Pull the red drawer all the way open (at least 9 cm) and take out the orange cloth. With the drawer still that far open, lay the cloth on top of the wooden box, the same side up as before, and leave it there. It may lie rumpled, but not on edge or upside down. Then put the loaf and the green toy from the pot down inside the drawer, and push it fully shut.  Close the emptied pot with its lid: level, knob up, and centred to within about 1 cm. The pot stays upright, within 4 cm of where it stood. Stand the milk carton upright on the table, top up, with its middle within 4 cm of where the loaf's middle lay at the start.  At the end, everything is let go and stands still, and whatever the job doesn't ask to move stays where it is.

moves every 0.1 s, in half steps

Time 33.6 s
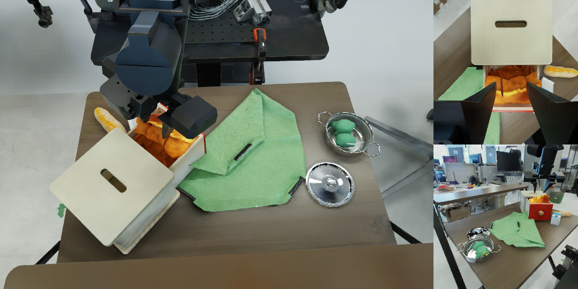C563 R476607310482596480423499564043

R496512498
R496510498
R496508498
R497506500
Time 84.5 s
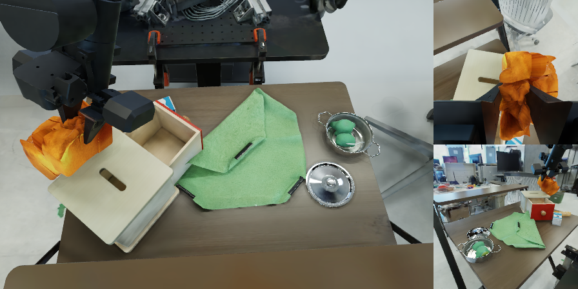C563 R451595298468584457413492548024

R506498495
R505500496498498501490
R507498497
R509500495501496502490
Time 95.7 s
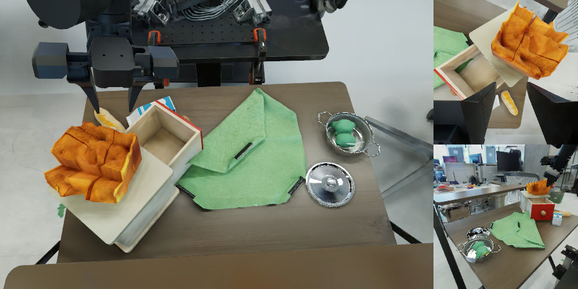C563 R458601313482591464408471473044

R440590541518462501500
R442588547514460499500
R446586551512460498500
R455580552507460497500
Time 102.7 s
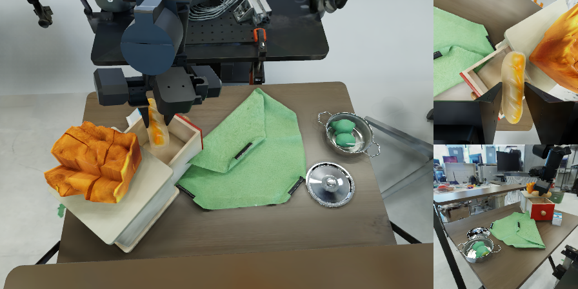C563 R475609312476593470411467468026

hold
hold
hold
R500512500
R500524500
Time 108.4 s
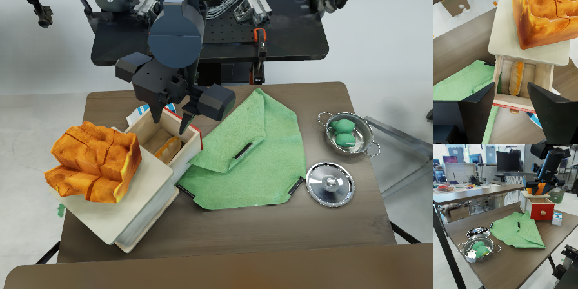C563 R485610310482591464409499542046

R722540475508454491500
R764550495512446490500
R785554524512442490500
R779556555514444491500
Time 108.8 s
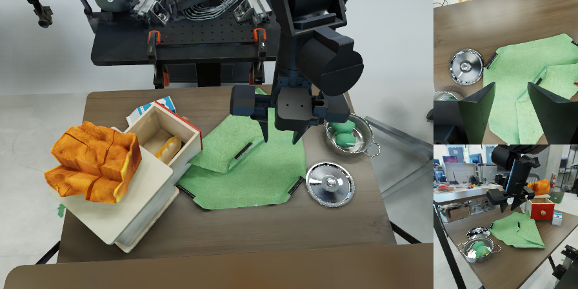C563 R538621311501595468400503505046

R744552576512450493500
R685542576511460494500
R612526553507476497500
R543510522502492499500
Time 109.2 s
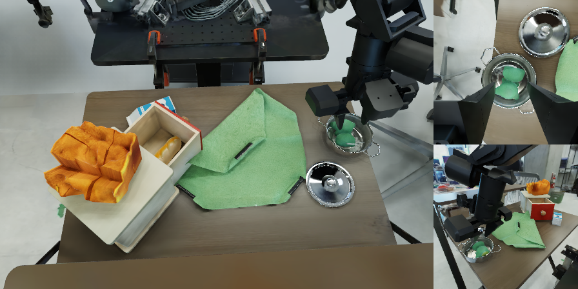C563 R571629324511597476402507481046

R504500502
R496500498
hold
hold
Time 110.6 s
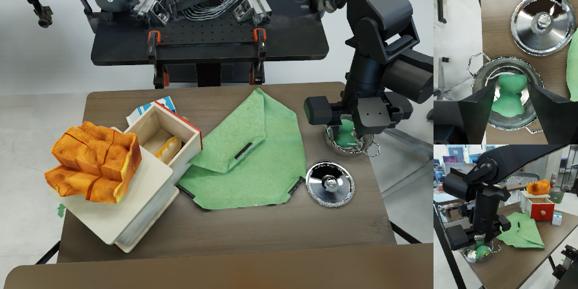C563 R570638321507597475400507498046

R501510494500506500469
R502502499500502500469
R500502500500500500482
R500500500500500500491
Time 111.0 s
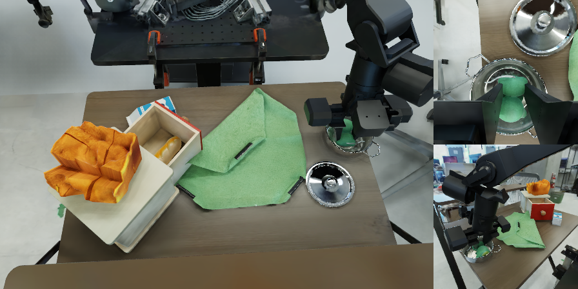C563 R571638321507597475400507500024

R500502500500500500491
R500500500500500500491
R498490501
R500476500497500497490
R500470500
R501468502496500498490
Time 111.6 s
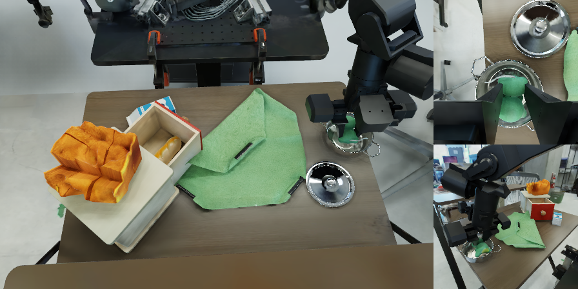C563 R571634321508596474400508499024

R500476500
R498478501
R500474500497500497490
R500468500
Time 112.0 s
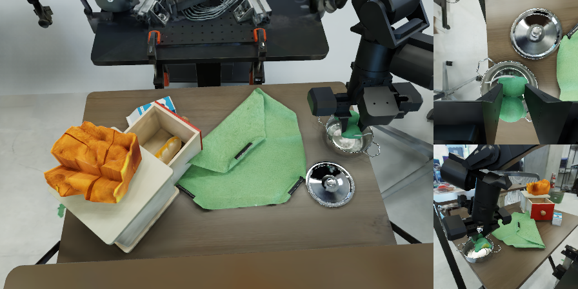C563 R571629321508596472400508499024

R500468500496500498490
R500476500
R498492501
hold
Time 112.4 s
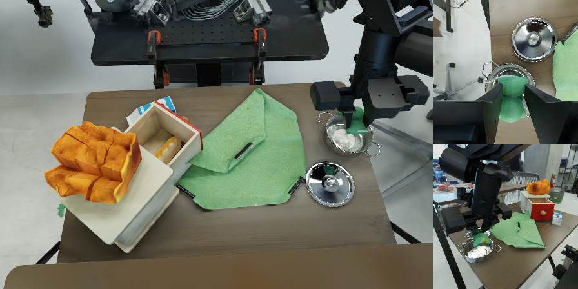C563 R571626320509595470400509499024

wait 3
R481496489500504500490
R423484462497514503490
R346470434494528505490
R273458423492540509490
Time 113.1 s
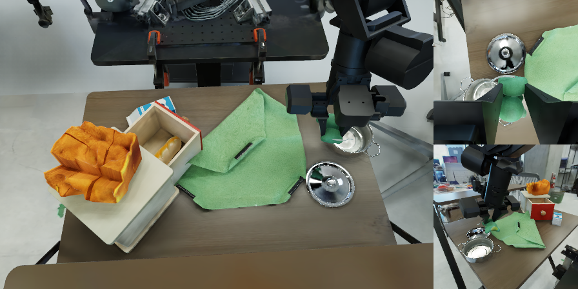C563 R550622312503595467401507512024

R230452433490546510490
R210452462492550512490
R215454494494550512490
R249460520497544513490
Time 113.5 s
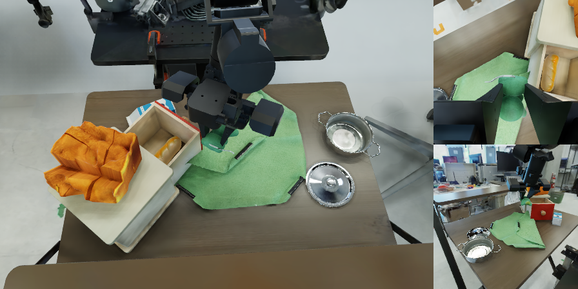C563 R494612306484592465410501544024

R306468534498536510490
R383480527498522507490
R455492511500508503490
R494500502
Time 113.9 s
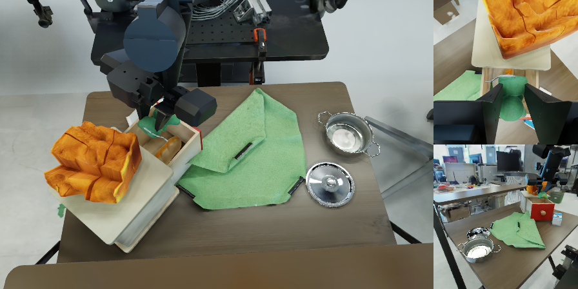C563 R473608311475591467417498556024

hold
hold
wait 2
R499512498
R499524498498500501490
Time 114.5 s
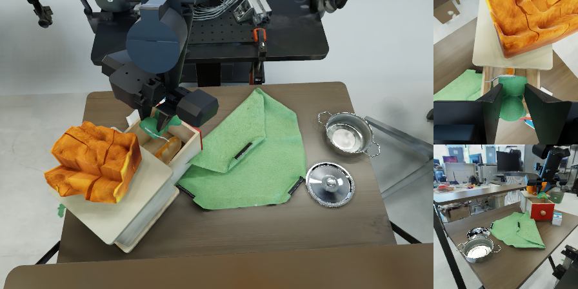C563 R474610311476591467417498555024

R497530497
R497532497
R497528497
R499528496
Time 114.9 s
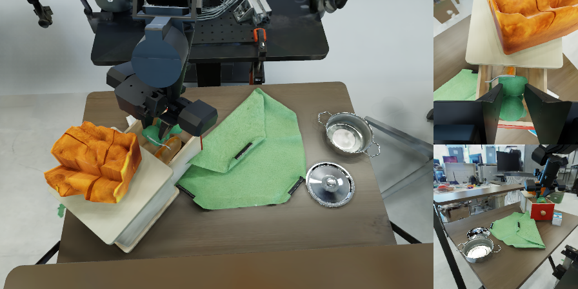C563 R473616310475591466417498555024

R497530497498500501490
R497530497
R496530498498502501490
R497528497
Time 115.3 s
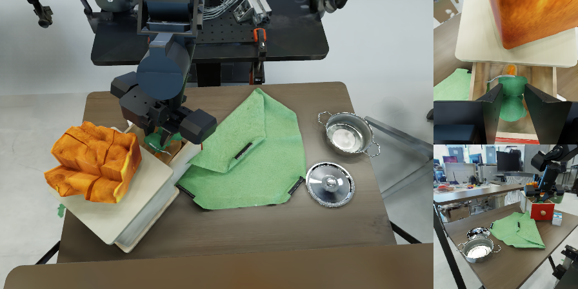C563 R473622310474590465417498555024

R496532498497502500490
R497530497
R497528497498502501490
R500516500498502501516
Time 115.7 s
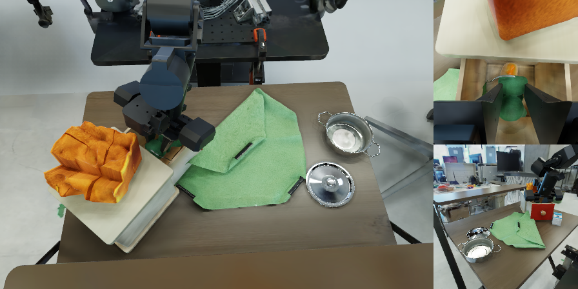C563 R472627309474590464417498556026

R500504500498502501517
R500498500500500500512
R499496498
hold
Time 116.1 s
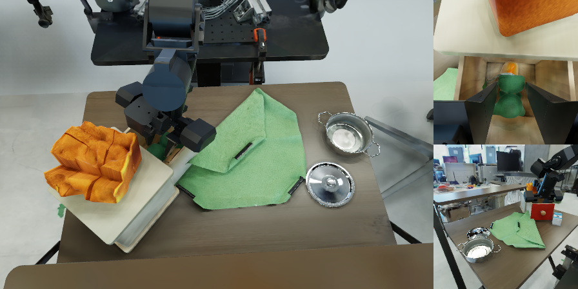C563 R473628309474590464417498556040

hold
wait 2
R500490503
R504478505
R505470506
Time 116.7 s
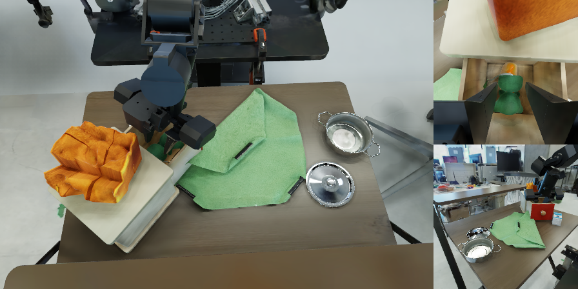C563 R473625310474590464417498556040

R504480505
R507482505500498500500
R507476505
R508472509500496500500
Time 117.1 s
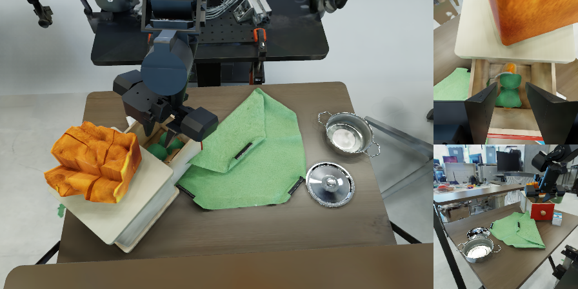C563 R474620311474589464417498556040

R509476514
R510478515502498499500
R511478517
R511478517503498497500
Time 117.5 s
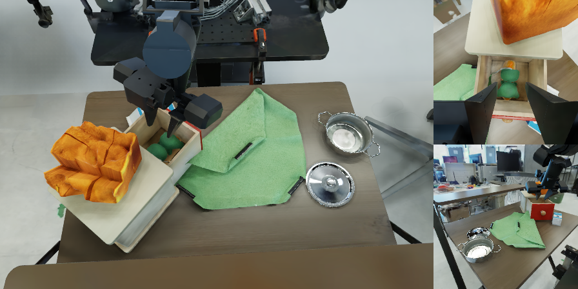C563 R476615314475590464416498554040

R509482514
R505492506
hold
hold
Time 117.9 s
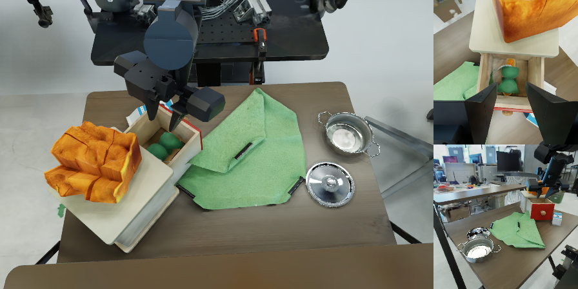C563 R476613315476590465416498554040

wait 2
R513500516500502500500
R537506549498508501500
R558506574498512501500
R548508569498510501500
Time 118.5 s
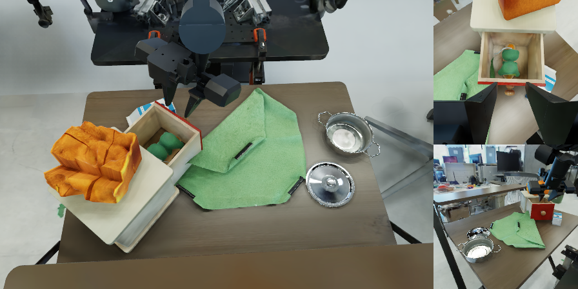C563 R484614325473590465419498558040

R522502534
R503500507
hold
hold
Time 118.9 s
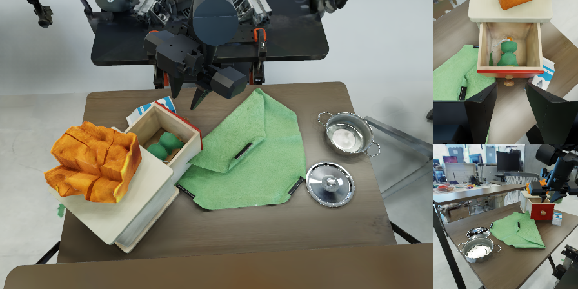C563 R486614327472590465420498560040

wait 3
R499510498500500500495
R496522495500500500495
R496530495
R497534497
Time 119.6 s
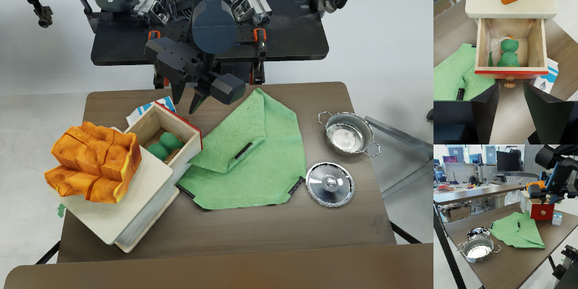C563 R485617327472589465420498559033

R497532497
R497524497
R499518496
R499516496
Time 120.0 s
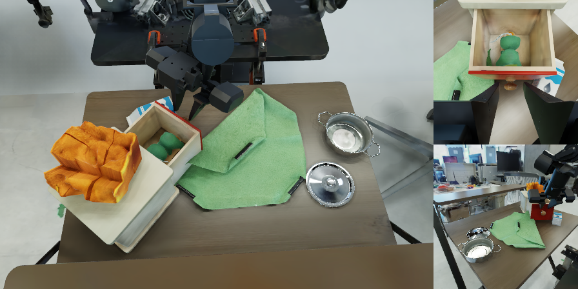C563 R485622326472589465420498559033

R494512492498500501500
R491510489497500503500
R488508482494500505500
R484506477494500505500
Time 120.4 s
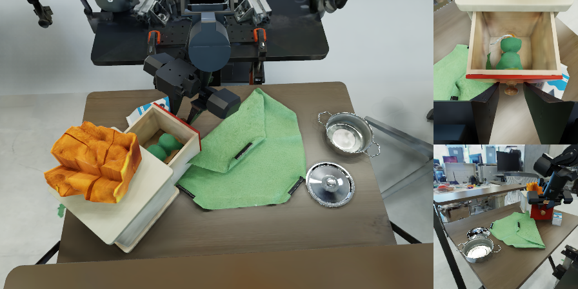C563 R483624323470588462420498559033

R483506475494500505500
R483504475494500505500
R484504477492500506500
R483504475492500506500
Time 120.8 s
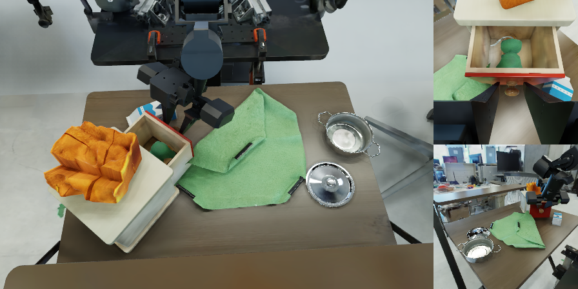C563 R480625319468585459420498559033

R481504474492502506500
R485502479494500505500
R486504480495500504500
R485504479494500505500
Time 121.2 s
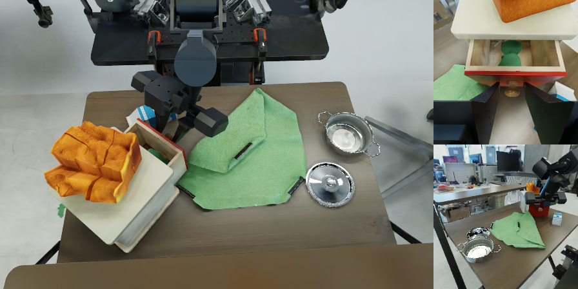C563 R476626313464581454420498560033

R483504475494500505500
R483506475494500505500
R483504475494500505500
R483504475492500506500
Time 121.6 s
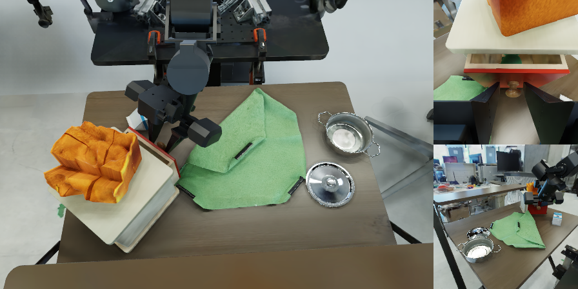C563 R473626308461578451420498560033

R481504474492500506500
R485504479494500505500
R489502486
R491500489
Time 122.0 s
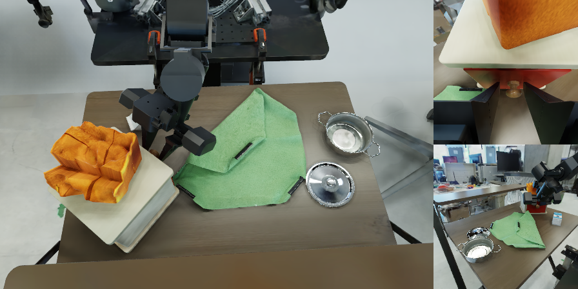C563 R470627305459575448420498560033

R493500488
R491500486
R490500488
R490500488
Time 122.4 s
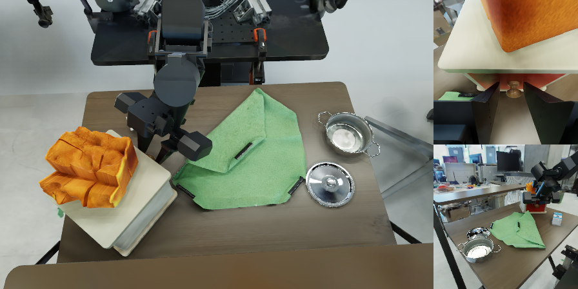C563 R468627302459575448420498560033

R499498498
R506494508
R510496515503502497500
R511492514503502495505
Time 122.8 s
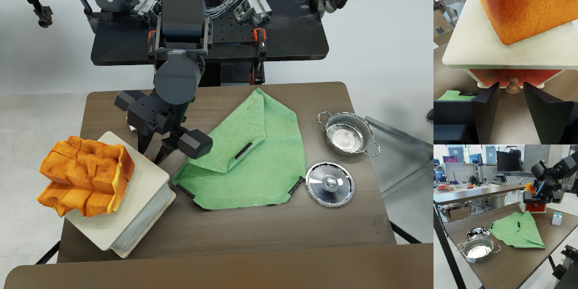C563 R469626303459576449420498560034

R511494514505502496500
R506494511
R509492514508502494511
R515490519513502487511
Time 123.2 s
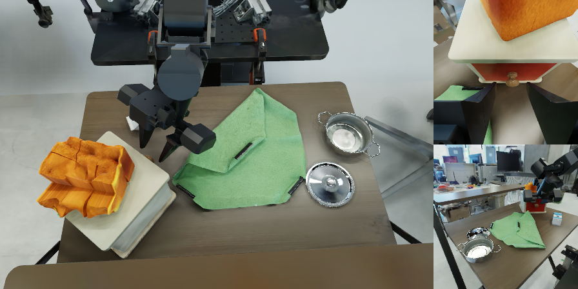C563 R471624306461579452421498561046

R511490514510502490505
R511490514510502490510
R515488519511504488510
R513488516510502490506
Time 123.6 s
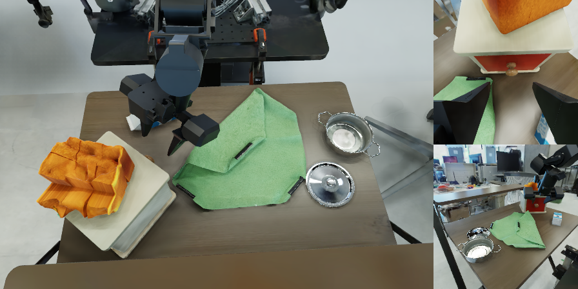C563 R474622310467585459422500563061

R505494506503502495500
hold
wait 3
R498502501502500499500
R492510506506502495500
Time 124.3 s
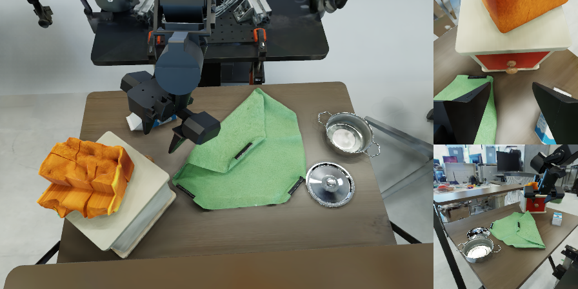C563 R474622310468586461423501563060

R486518514514504489500
R481524521521508481500
R479526528524510476500
R478528536529514472500
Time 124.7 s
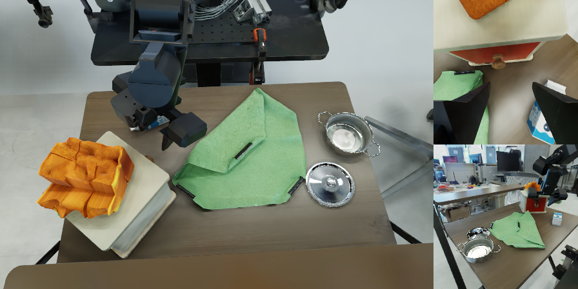C563 R470626315479595475427501568060

R478526546532516466500
R479520550532520466500
R482512551531522465500
R486506553531522465500
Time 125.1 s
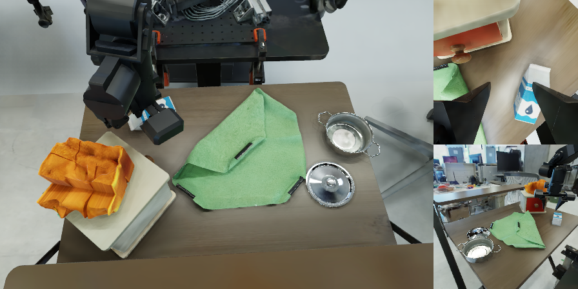C563 R466629325499600498438501578060

R490502552528522465500
R494496546525522470500
R495494538520520474500
R500492528515516480500
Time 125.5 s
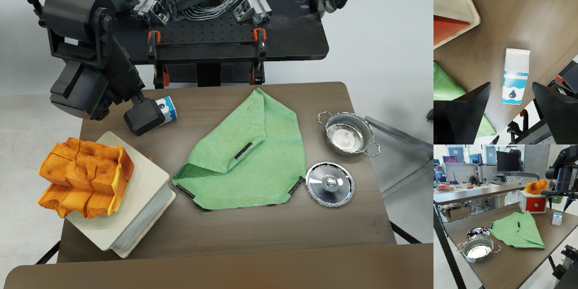C563 R465629333518598512449499586060

R499496518508508488500
R501498507505504496500
hold
hold
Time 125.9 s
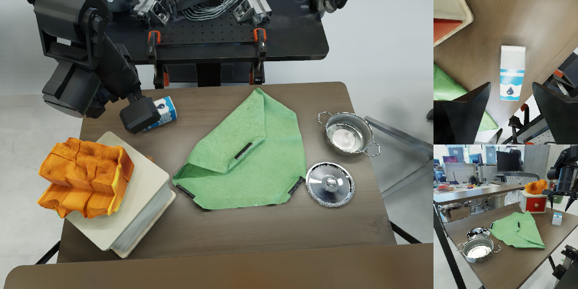C563 R465628335523596514453499588060

hold
hold
R501514502
R500524500
R501528502
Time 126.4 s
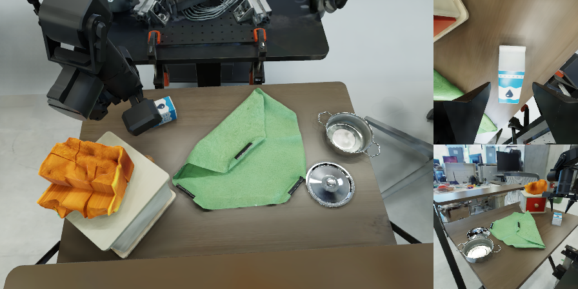C563 R465631336524596515453498588060

R500526497500502500500
R500522500
R501520502500502500500
R501520502
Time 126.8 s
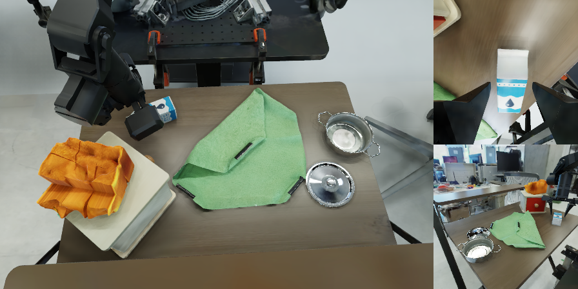C563 R465635336524596515453498588060

R500518500
R500514497499502498500
R500514500
R500510500
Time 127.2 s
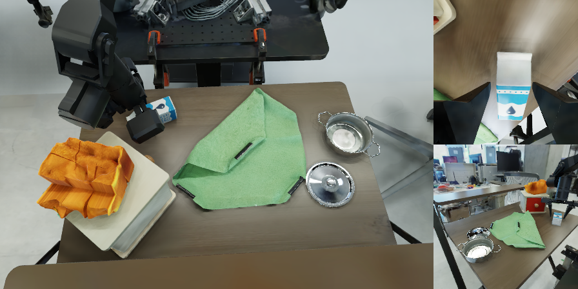C563 R465638336524596514454499589060

R501504502500500500464
R503500500500500500464
R500500500500500500479
R500500497500500500491
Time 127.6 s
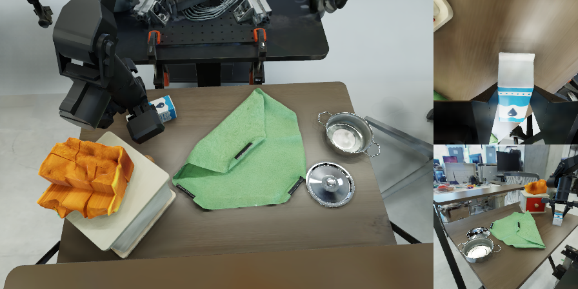C563 R465638336524596514454499589033

R502498499500500500491
R500500500500500500491
R500488500
R501476502
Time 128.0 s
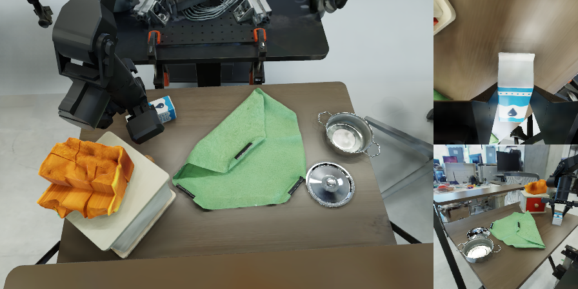C563 R465637335524596513454499589033

R500468497
R500472500
R500484500
R500496500
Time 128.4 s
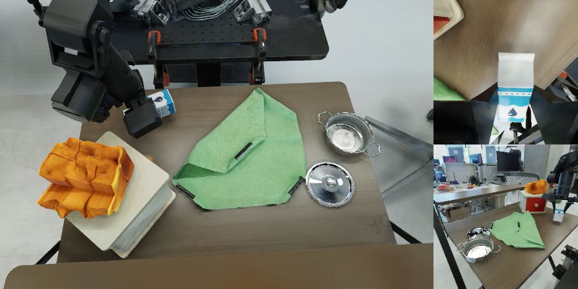C563 R465633336524596514454499589033

hold
hold
R490496498487496503490
R483492495472490507490
R481490495466486509490
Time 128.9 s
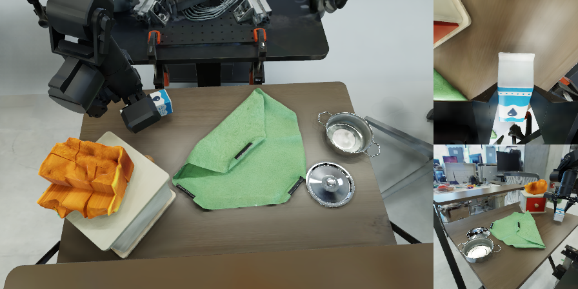C563 R463632335521598503451507587033

R481486495466486509490
R479486494469488510490
R481486495470488511490
R481486495470488514490
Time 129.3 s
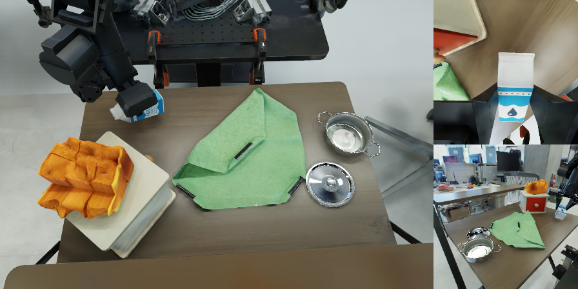C563 R460630334515598486444520580033

R481484495469486515490
R481486495469486515490
R481488495471488515490
R481486495471488518490
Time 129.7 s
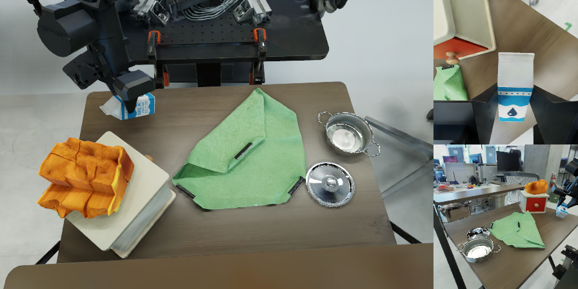C563 R455627333506593464433530568033

R481486495471488518490
R481490495472488520490
R481490495472488520490
R481490495474490521490
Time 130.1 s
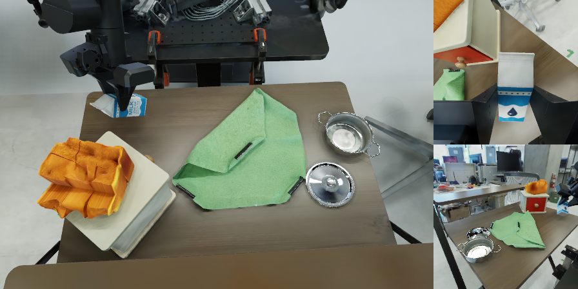C563 R451624331498585447424533556033

R479490496474490521490
R481490495474490521490
R481492495475490523490
R481494495475492526490
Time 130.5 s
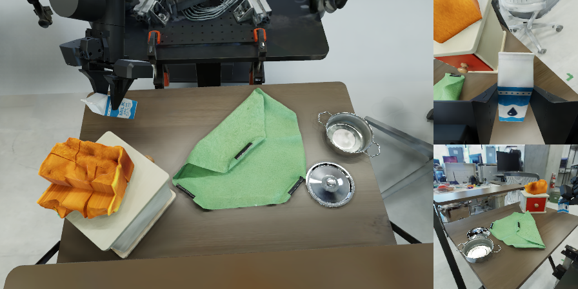C563 R447623330491574434416530546033

R481498495475492526490
R479502496476494524490
R479504496477494526490
R479504496477494529490
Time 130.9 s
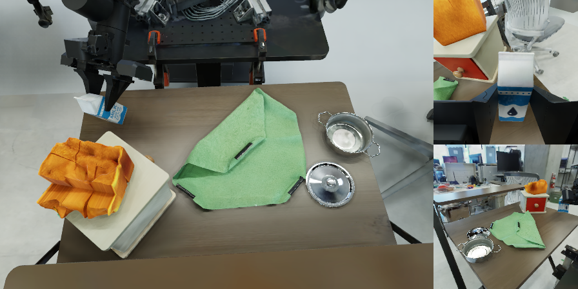C563 R442623328481557420409520536033

R481506495477494529490
R481506495477496529490
R481508495477496529490
R482510497480498529490
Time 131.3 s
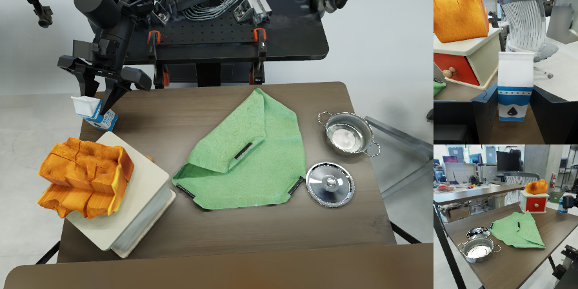C563 R438624327474539412405507530033

R479510496480498529490
R487512497488498517490
R496516498495498507490
R499510498500500500521
